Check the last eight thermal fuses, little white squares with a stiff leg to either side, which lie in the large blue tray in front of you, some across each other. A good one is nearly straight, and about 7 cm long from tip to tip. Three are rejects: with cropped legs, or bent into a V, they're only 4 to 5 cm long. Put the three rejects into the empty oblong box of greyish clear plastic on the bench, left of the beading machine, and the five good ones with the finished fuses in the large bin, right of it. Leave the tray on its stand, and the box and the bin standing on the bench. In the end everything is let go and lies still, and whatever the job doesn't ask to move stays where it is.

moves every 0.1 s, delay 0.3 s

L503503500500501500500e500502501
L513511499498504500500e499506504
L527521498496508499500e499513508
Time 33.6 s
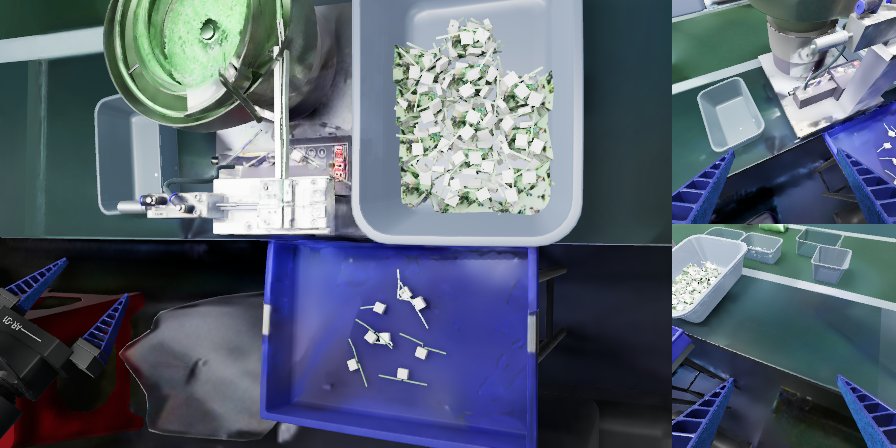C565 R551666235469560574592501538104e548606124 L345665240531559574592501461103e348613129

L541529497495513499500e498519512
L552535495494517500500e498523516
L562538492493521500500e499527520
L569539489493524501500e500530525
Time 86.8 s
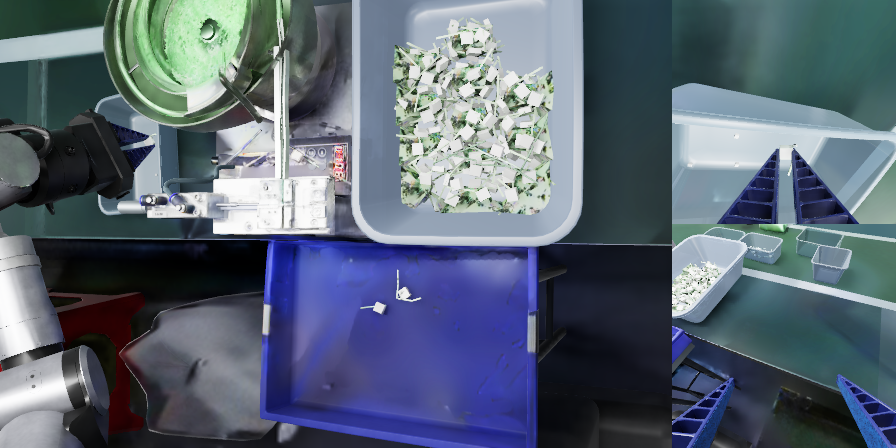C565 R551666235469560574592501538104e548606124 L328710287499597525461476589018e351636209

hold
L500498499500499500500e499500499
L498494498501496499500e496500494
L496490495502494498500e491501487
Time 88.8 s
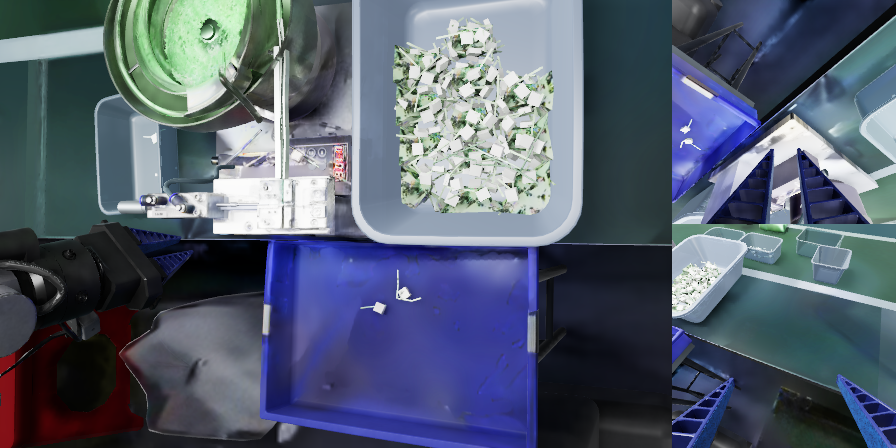C565 R551666235469560574592501538104e548606124 L359692248515598515428500569025e334627172

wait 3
L503504498499500500500e501502501
L511513494496497500500e505508503
L522525488493494500500e510516506
L535534482491493500500e515522508
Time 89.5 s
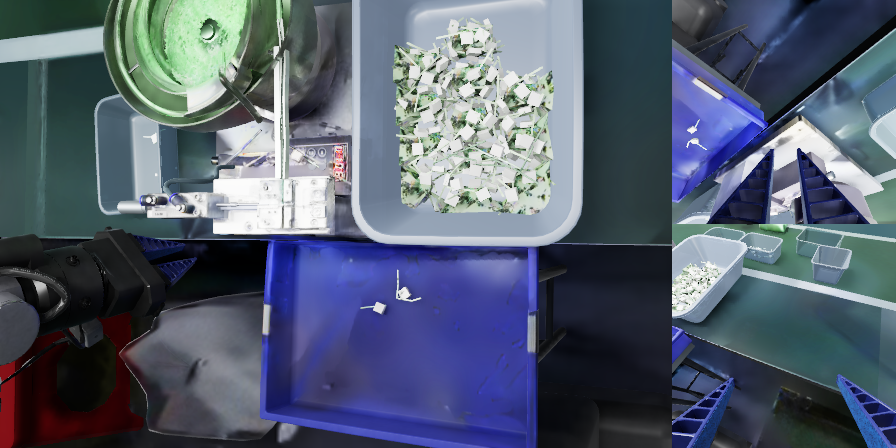C565 R551666235469560574592501538104e548606124 L360692246515598514428501569025e334627171

L547538478490493500500e519526510
L555537477490494501500e524528513
L561533477491494502500e527529516
L564526479494495503500e529527516
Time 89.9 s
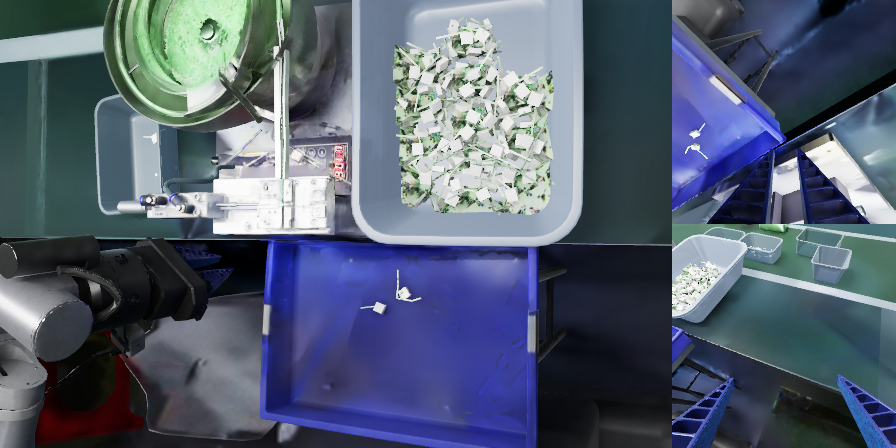C565 R551666235469560574592501538104e548606124 L370703241513599505421507561025e339634174

L562519481497497503500e529523516
L557513483499499502500e527519515
L548507486500499502500e524515513
L537503490501499502500e519511510
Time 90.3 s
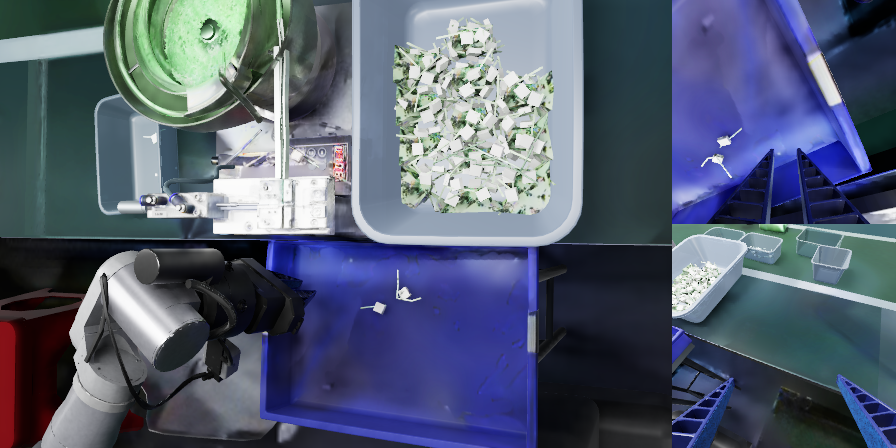C565 R551666235469560574592501538104e548606124 L395716233509599496414510551025e350645180

L523501494e512506506
L509500497e504502502
hold
hold
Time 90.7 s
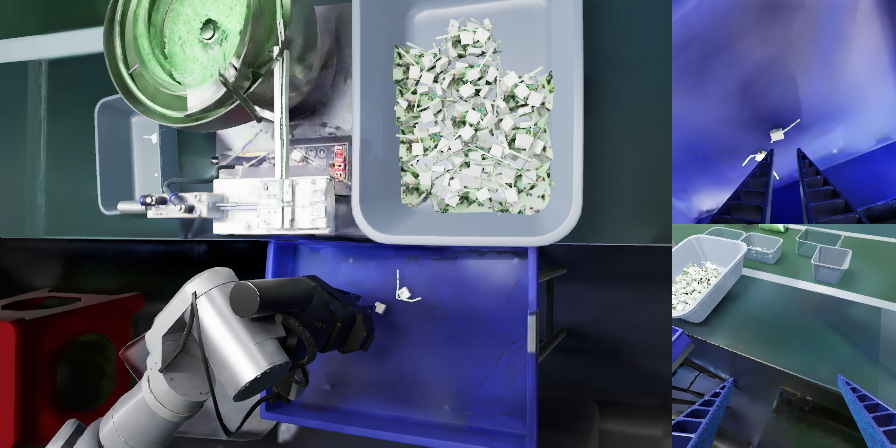C565 R551666235469560574592501538104e548606124 L412719229507600496413508549025e358650185

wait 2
L500503499500498500500
L500507499500495500500
L501509498499494500500
L501509498499495500500e498499502
